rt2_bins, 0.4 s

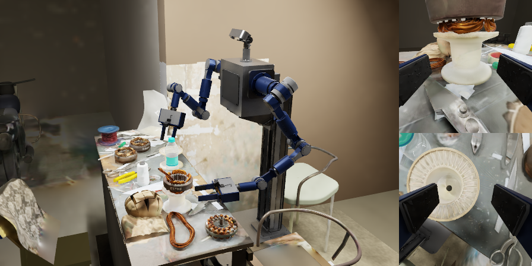R 414 -149 147, 30 23 -93, 59 -81 0, 67. L 399 360 63, 98 -17 -6, -17 -98 -1, 86. Camera 896 1742 897, -32 -88 -34, -94 34 0

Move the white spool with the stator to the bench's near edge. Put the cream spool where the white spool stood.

0 137 129 102 126 129 125 58 169 122 124 127 127 128 0
